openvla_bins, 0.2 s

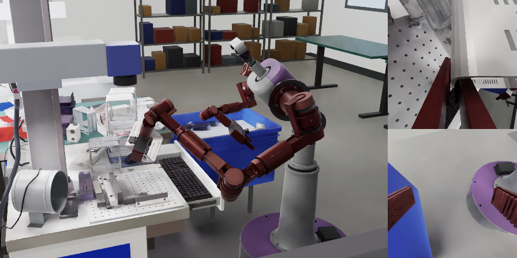R 321 85 2461, 73 63 28, 2 38 -92, 92. L -223 92 1788, -24 44 86, 28 -82 50, 3. Base. Camera 841, 0 -94 -34

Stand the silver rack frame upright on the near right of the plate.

128 128 128 128 128 128 255 116 122 135 111 162 193 0 128 128 128
